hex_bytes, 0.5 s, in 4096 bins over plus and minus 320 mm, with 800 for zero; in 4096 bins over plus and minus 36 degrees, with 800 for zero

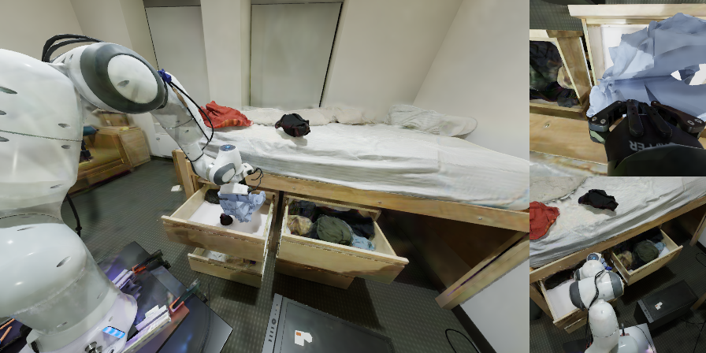R -91 527 706, 16 95 27, -98 12 18, 8. Camera 201, 3 48 88, 100 -6 0

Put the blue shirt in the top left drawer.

88A83FABE7E480F7EBFFE
